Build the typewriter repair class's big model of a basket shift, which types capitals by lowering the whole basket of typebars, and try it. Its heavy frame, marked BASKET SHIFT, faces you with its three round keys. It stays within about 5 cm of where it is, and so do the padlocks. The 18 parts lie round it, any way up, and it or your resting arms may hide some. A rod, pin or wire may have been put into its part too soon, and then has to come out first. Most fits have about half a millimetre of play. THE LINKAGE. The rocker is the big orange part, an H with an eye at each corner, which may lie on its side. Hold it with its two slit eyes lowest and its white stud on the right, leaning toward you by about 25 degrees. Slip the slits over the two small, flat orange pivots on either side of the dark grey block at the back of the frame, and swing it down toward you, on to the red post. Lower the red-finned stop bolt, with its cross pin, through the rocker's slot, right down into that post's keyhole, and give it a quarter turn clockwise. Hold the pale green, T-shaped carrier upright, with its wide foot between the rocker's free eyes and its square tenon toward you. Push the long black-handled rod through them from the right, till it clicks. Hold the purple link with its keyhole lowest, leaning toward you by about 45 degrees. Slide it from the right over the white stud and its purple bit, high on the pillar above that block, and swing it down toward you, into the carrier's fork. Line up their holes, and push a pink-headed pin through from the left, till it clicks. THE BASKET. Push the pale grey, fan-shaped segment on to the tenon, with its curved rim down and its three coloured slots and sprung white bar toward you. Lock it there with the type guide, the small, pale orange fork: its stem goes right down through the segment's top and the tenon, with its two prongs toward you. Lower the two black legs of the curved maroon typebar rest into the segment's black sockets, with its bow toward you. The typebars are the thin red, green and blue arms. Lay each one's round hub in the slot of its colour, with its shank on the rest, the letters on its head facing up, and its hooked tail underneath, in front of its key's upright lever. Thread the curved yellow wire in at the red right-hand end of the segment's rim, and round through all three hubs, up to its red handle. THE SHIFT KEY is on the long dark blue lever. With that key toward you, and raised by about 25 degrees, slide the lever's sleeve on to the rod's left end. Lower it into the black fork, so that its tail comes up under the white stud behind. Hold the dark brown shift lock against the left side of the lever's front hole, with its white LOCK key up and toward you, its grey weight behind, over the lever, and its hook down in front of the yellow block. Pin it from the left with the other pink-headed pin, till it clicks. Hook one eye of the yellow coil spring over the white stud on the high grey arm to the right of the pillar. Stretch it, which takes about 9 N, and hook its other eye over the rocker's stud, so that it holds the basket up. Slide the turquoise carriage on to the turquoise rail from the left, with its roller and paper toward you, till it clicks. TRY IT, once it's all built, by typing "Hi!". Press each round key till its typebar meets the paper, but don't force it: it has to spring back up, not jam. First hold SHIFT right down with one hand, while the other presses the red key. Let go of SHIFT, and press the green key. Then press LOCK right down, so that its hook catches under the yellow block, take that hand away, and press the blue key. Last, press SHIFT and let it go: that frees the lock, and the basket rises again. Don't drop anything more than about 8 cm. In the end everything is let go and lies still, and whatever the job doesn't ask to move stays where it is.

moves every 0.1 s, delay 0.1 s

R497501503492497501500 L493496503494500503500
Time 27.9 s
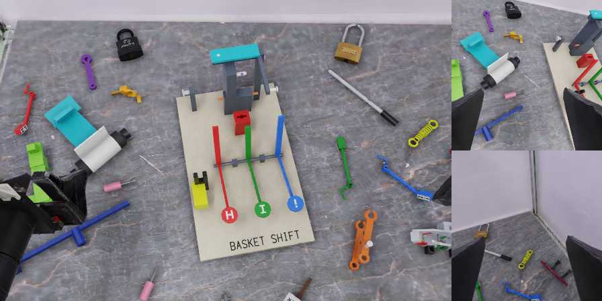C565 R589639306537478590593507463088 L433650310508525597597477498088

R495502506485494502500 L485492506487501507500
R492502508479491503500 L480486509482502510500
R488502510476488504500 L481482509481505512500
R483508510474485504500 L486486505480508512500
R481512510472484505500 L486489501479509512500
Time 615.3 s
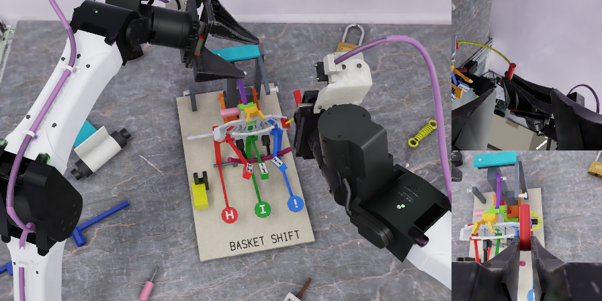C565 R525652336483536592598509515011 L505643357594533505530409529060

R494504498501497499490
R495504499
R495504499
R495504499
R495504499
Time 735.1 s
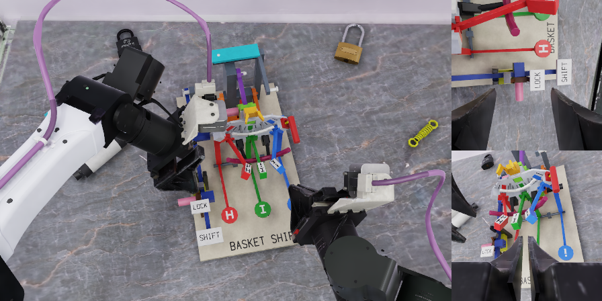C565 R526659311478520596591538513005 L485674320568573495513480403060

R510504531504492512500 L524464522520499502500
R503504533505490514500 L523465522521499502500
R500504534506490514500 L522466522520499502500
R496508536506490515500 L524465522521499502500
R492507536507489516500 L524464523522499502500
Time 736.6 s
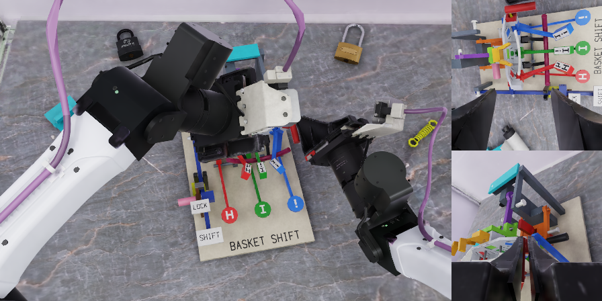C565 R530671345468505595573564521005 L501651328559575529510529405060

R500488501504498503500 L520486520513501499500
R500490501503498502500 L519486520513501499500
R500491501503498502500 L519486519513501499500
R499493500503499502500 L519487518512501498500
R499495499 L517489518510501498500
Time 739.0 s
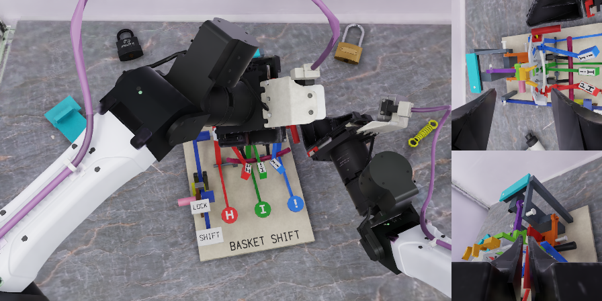C565 R529667345467499594571566526005 L508648334560570539508543410060

R500503499 L498498498
R500503499 L498498498
R501502500 L499498499
R501502500 L499498499
hold
hold
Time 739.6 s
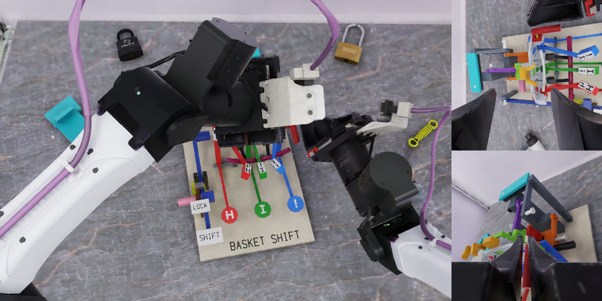C565 R530667345467499594571566525005 L508647333560570539509543410060

hold
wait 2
R498502500
R496504499500499499500
R496505500
R496505500
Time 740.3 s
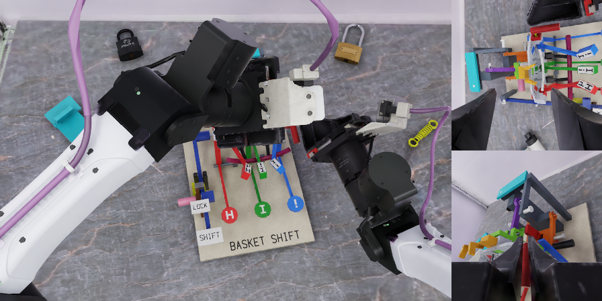C565 R530669345467501594571566524005 L507647333560570539508543410060

R495502500
R495500500
R494498500503500501500
R495497500503500501500
R494497500503500501500
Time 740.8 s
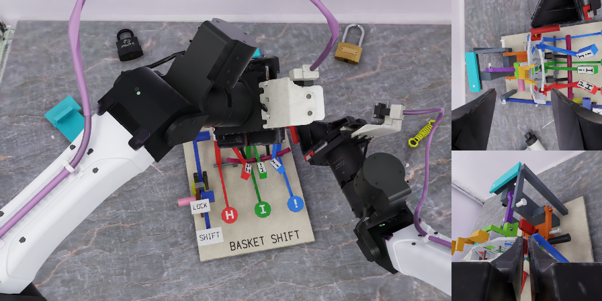C565 R529673345467503594572566523005 L507647333560570539508543410060

R495497500503500501500
R495497500504500502500
R494497499504500502500
R494499499503499501500
R493500498
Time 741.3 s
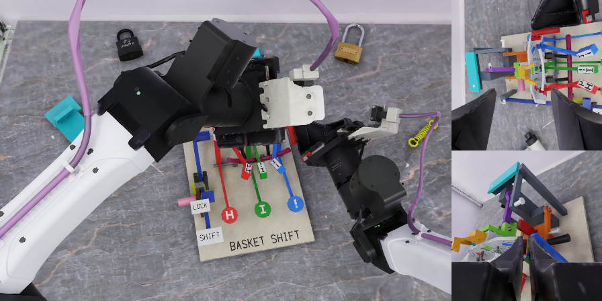C565 R528674346468502595572566523005 L507647333560570539508543410060

R491513494497496498500
R489523491493495497500
R487531489490493495500
R487529489491493495500
R488528489491494495500
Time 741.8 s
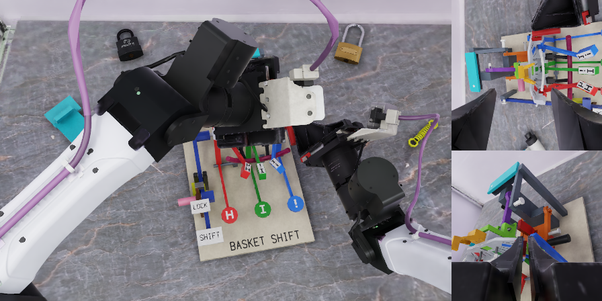C565 R528674346469501595572566523005 L507647333560570539508543410060

R492512495497496498500
R496495500502499501500
R496496500
R496497499
R496497499
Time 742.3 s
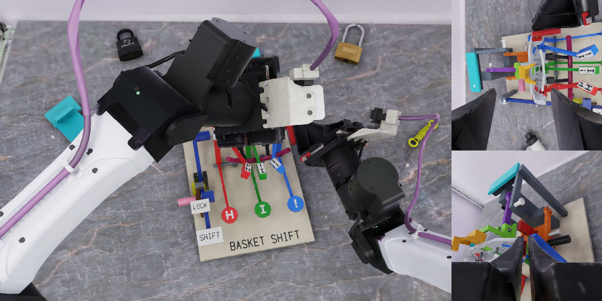C565 R528674346469500595572566523005 L507647333560570539508543410060

R496497499
R496497499
R496497499
R496498499
R496498499
R496498499
R496498499
R497499499
R498499499
R498500500
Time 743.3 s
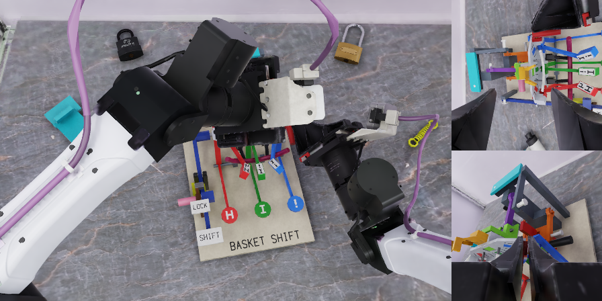C565 R527673346468499595571566524005 L507647333560570539508543410060

hold
R495504498498498499500
R491508495497497498500
R490517493494496496500
R489526491491495495500
R487538487487493493500
R486548483483491491500
R486548483483491491500
R487547484484491491500
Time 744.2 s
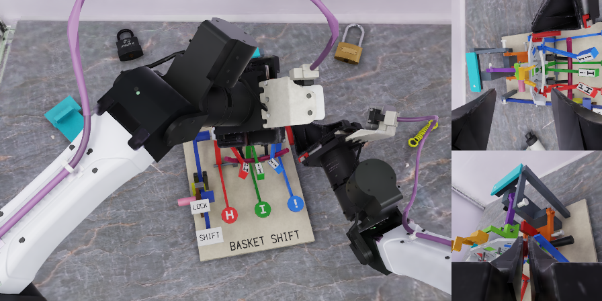C565 R527673345469499595571566524005 L507647333560570539508543410060

R490529490490494494500
R494513496495497497500
R496504498498498498500
R497498500500499500500
R499494499
R501490499
R505484499
R508479500
R508480501
R507483503
R508489505
